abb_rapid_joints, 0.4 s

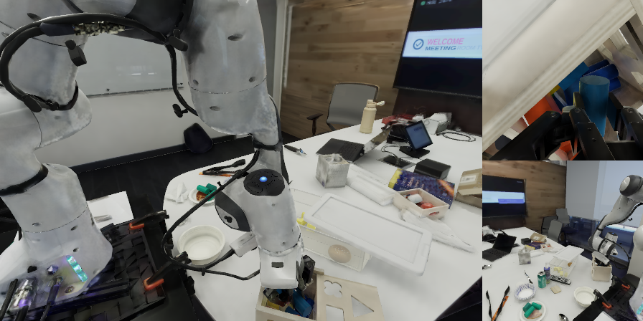R joints -48 42 20 -137 43 196 11, 418 -277 93, 24 -9 -97, 97 2 24, 27. Camera 124 -517 628, 47 77 -43, 85 -52 -1
MoveAbsJ [-48.1,41.6,19.8,-136.7,42.7,195.8,10.5], vmax, fine, tool0;
g_MoveTo 27.4;

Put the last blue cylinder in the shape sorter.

MoveAbsJ [-49.0,44.0,20.1,-135.0,40.7,196.9,10.4], vmax, fine, tool0;
g_MoveTo 42.4;
